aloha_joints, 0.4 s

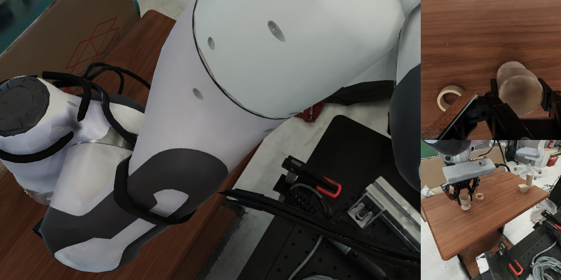R joints 4 30 12 -118 -13 148 26, 572 167 52, 2 -1 -100, 1 100 -1, 48. Camera 259 282 830, 26 -38 -89, -83 -56 0
[0.078, 0.520, 0.201, -2.056, -0.226, 2.579, 0.452, 0.55]

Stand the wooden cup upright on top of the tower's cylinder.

[-0.089, 0.306, 0.225, -2.179, -0.126, 2.482, 0.225, 0.09]
